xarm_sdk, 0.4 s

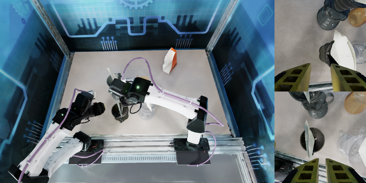R 187 48 243, 36 20 -91, 23 -97 -12, 9. L 174 210 176, 52 -26 -81, 7 -94 34, 31. Camera -157 -12 941, 49 2 -87, -1 -100 -2
right.set_servo_cartesian([187.2, 47.5, 243.1, -172.7, -22.9, 10.4])
right.set_gripper_position(86)
left.set_servo_cartesian([173.9, 210.5, 176.4, 157.2, -28.0, 15.7])
left.set_gripper_position(285)

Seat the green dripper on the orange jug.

right.set_servo_cartesian([198.0, -33.2, 285.1, -176.5, -29.5, 5.8])
right.set_gripper_position(88)
left.set_servo_cartesian([152.1, 179.2, 142.2, 154.6, -18.3, 18.4])
left.set_gripper_position(242)
